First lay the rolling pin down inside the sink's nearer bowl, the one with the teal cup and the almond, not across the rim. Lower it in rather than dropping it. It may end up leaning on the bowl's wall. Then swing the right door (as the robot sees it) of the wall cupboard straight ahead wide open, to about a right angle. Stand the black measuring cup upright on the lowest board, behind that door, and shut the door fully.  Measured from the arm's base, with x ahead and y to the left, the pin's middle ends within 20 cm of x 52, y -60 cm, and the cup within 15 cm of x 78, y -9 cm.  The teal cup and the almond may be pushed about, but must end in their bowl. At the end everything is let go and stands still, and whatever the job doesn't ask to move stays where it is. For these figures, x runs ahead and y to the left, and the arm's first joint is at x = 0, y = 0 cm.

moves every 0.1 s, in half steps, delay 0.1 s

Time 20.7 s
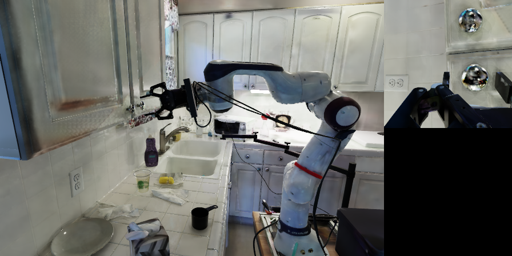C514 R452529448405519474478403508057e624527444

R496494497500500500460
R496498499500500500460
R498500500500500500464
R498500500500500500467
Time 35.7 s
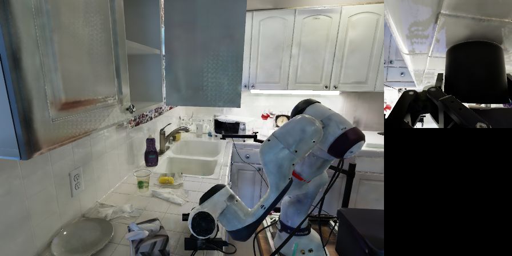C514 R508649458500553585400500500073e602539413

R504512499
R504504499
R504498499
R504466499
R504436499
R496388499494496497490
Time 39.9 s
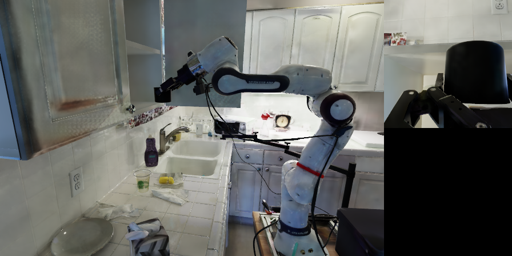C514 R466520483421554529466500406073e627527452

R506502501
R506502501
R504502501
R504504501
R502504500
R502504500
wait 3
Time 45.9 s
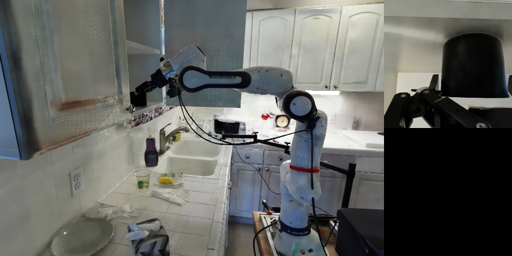C514 R435523492417554515483500401084e600526460

R621466477
R650482469
R669498464
R669546466498500500500
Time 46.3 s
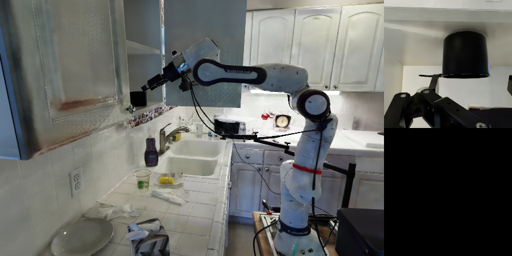C514 R450516489416553514484499401084e613525459

R660586469497500506500
R626636482496502514500
R596664492495500520500
R566684506491500523495
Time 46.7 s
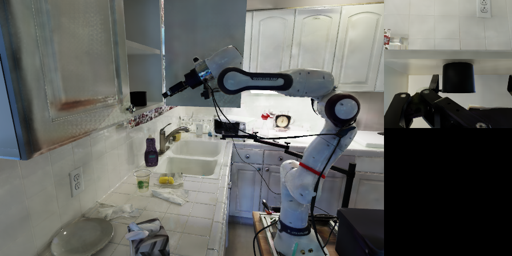C514 R471526485414550513484498401084e635528456

R546688517489500523495
R534682529487498522486
R525672538487498520490
R521654550486496516482
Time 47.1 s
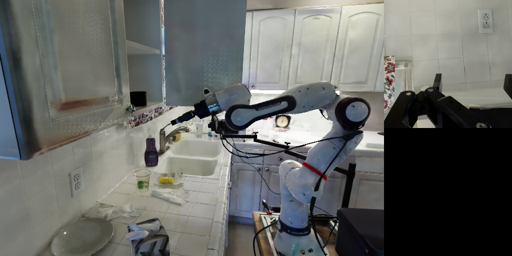C514 R478556489410542511484492402073e645532460

R518638557484496514490
R513616567482496510481
R510600572485494508490
R510584584483490506482
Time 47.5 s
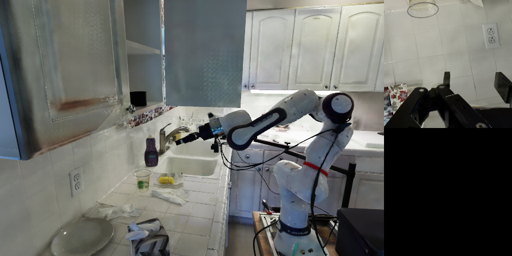C514 R482581498408538507485482403052e644534478

R512574595481488503491
R517558620476482500482
R518546638470476498490
R517510648468468495482
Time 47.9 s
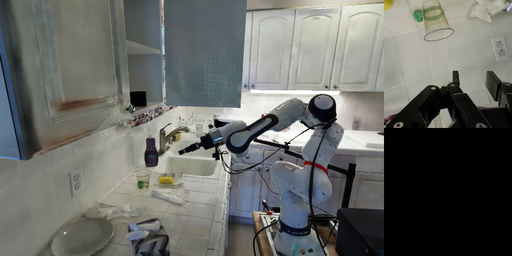C514 R485598512409541499488472405032e645544497

R516478652466464495490
R520436642469462493482
R522410637473462492490
R531378622477464491484
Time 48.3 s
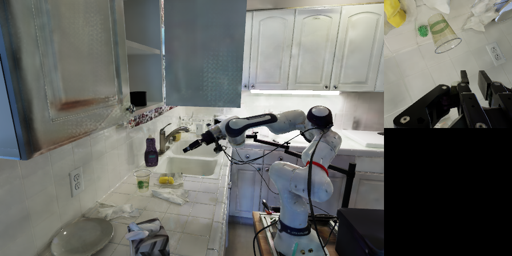C514 R489599530414545476502456410012e654561511

R536358610479466489492
R544344589483468491493
R548330570483472491500
R552328548487476494500
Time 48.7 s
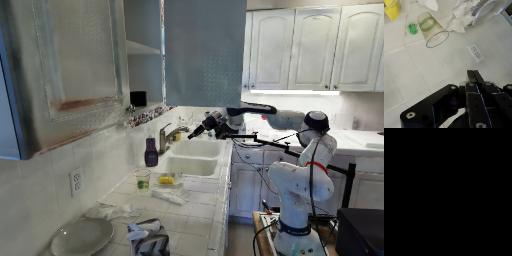C514 R496583543423545455516446417000e652568517

R554330534487480494500
R554336518489484494500
R553342508488486496500
R550352493488488496500
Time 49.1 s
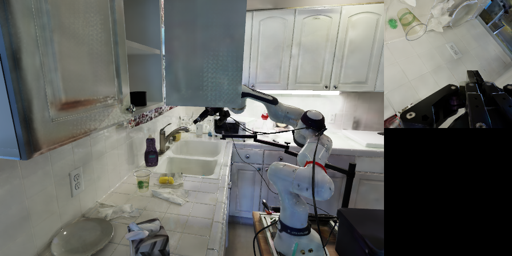C514 R504562544430544444526442423000e648567520

R547358483490490497500
R539372467491492495500
R535380457493494495500
R524398447495496495500
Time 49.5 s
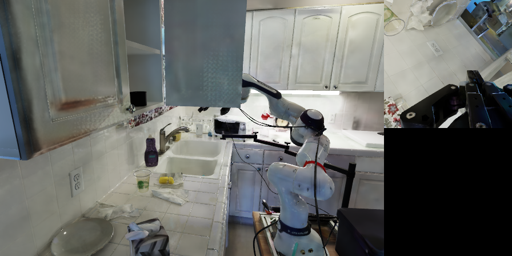C514 R510545539434541437532439428000e646565520

R517414442495498495500
R509432441497500493500
R503448438497502493500
R499464437499504494500
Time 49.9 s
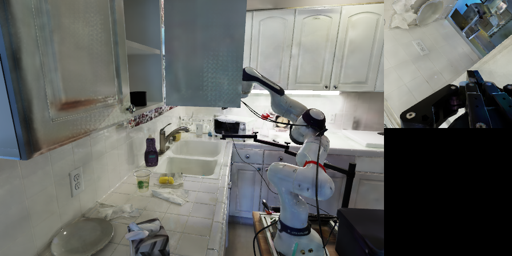C514 R512535530437539433535438430000e646564519

R495472439501506496500
R489478438504508499500
R484480427504510501500
R474480413506510503500
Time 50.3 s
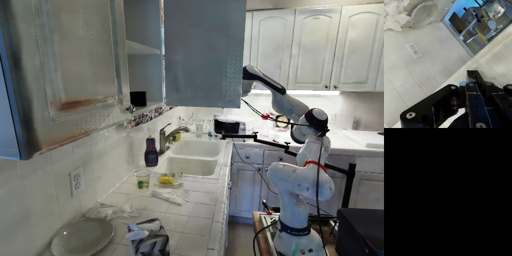C514 R511533520438541433537439429000e647563518

R466482404506510503500
R454482400505512505500
R446484401507512505500
R434486410507514505500
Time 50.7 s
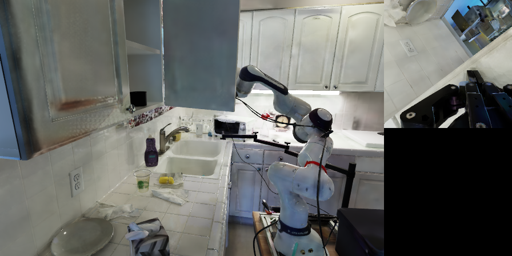C514 R506532506436541435538444426000e649561515

R425488418507516505500
R413488431507520505500
R404488439507520505500
R396486448509522505500
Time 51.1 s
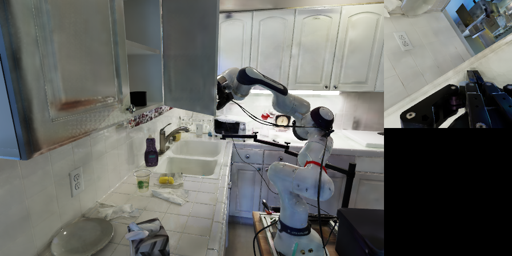C514 R496532493431540440538449423000e648558513

R390484454509522505500
R388484465509524505500
R389482474509524505500
R395482487509524505500
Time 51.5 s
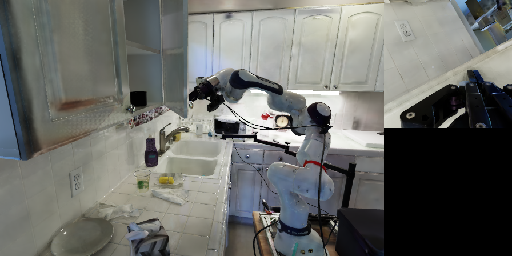C514 R483533485425539446534453419000e642552511

R401482498509524505500
R412482507507522505500
R419480514505522505500
R433476518505520505500
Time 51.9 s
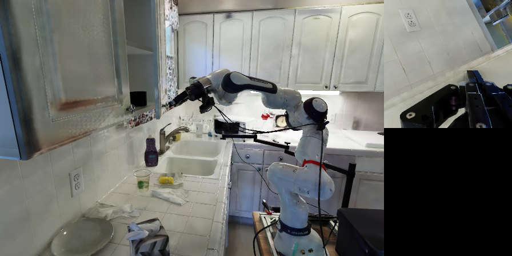C514 R471533481421539453530457415000e635545507

R440474522506518503500
R450472521504514503500
R456472522504514503500
R461470521502512502500
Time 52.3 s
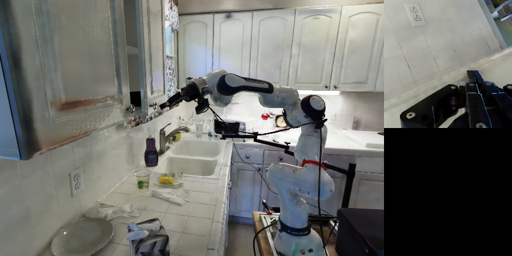C514 R465534481418538457526459413000e632542505

R463470521502512502500
R465470519502512502500
R465470519502512502500
R465470517504512503500
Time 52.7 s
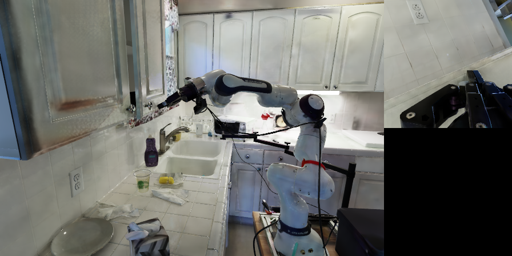C514 R463534482417538459525460412000e630541504

R467470517504512503500
R469470518502510502500
R469470518502510502500
R473470516502510502500
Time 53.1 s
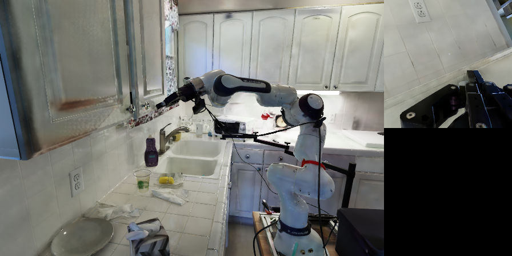C514 R462534482417538460524460411000e629541504

R475470517502510502500
R478470515502510502500
R478472515502508502500
R480472515502508502500
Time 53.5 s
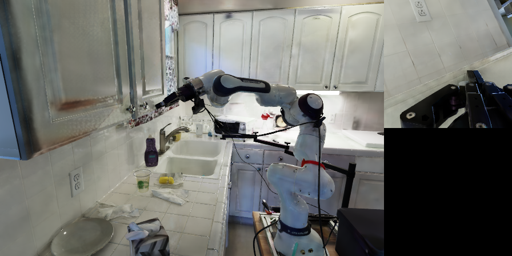C514 R461534482416538461523460411000e628540503

R480474513502508502500
R484482510
R491492505
R500500500500500500500
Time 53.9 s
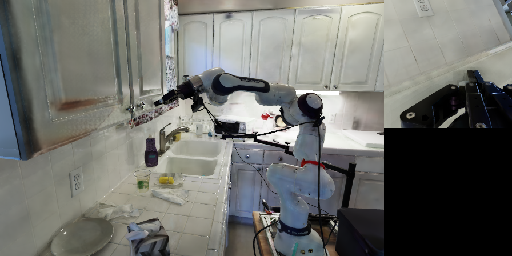C514 R460531483415538463522461411000e627540503

hold
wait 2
R508498501500500500514
R518496501500500500509
R544492506500500500540
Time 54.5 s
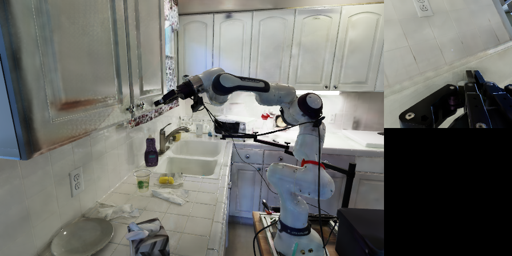C514 R460531483415537462522461411007e627540503

R566490516500502500535
R597486514500500500540
R620488505500498498540
R621494500501496496540
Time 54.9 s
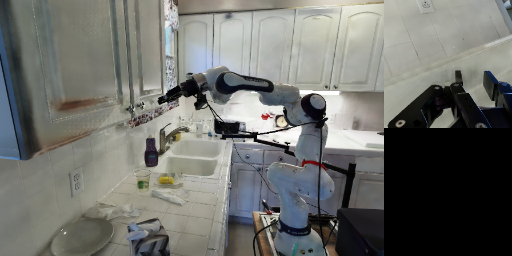C514 R465528485414536465520461410034e632541502

R614500494501494496540
R590506491501494496536
R570512488501494496527
R551516485501494496518
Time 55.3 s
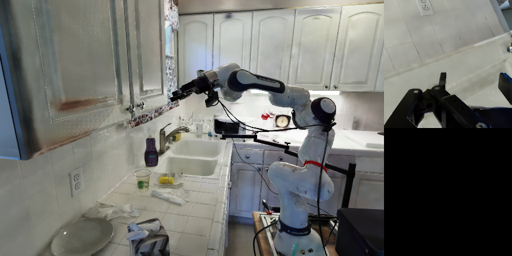C514 R477524487414536464521461410070e642545502

R539518485501496496509
R533518485501496494500
R528516486503496494500
R528514488503496496500
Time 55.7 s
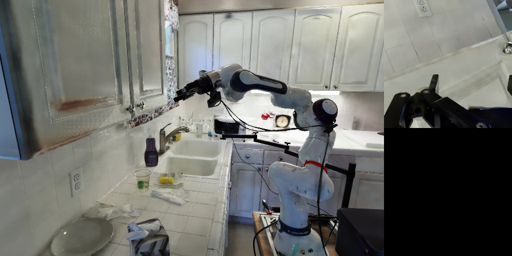C514 R479525487414536463521460411084e644546503

R528514490
R525512492
R519508495
R512506498
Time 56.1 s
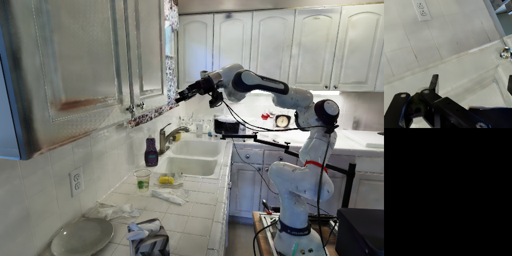C514 R481526486415537463522461411084e646547503

R504502499
hold
R496500499
R494498499
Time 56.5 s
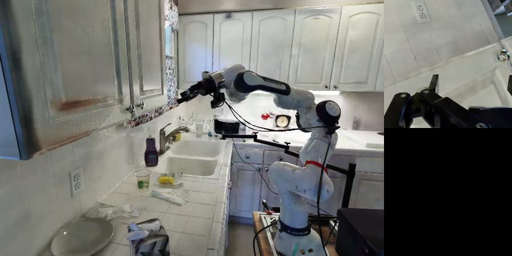C514 R483527485415537462522461411084e647548503

R494498501
R494498501
R494498501
R494498501
R494498501
R496498501
R496498501
R496498501
R496496501
R496496501
R498496502
R498496502
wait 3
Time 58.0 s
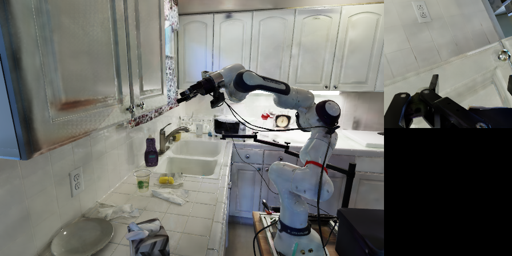C514 R483526485415537463522461411084e647547502

hold
hold
hold
hold
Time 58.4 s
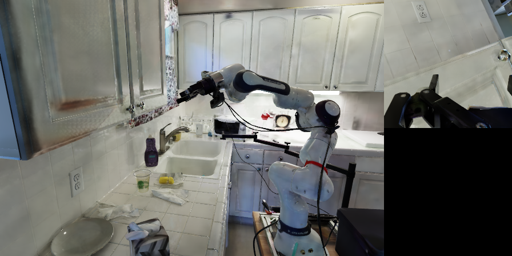C514 R482526485415537462522461411084e647547503

hold
hold
hold
hold
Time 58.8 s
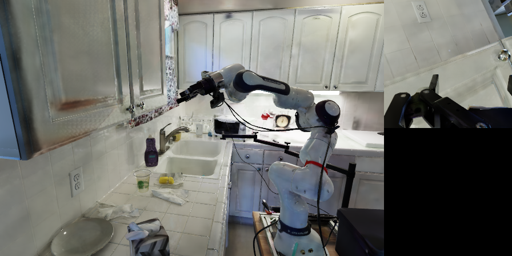C514 R482526485415537462522461411084e647547503

hold
hold
hold
hold
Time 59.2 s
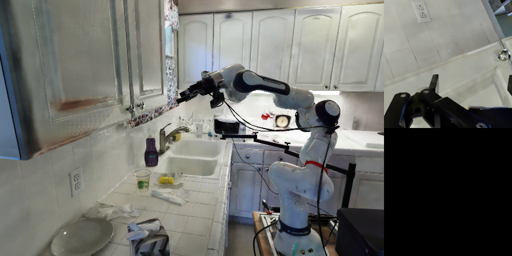C514 R482526485415537462522461411084e647547503

done
